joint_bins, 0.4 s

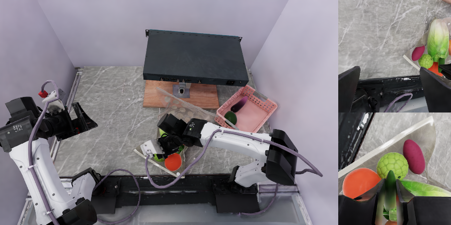R joints 62 86 61 -37 -24 -52, 123 18 121, -15 58 -80, 88 45 16, 15. L joints 30 52 70 -78 33 6, 175 304 260, 64 -27 -72, 11 -90 43, 88. Camera -122 9 855, 52 -3 -86, -2 -100 2

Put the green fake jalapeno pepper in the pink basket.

131 130 161 99 130 131 0 128 128 128 128 128 128 254
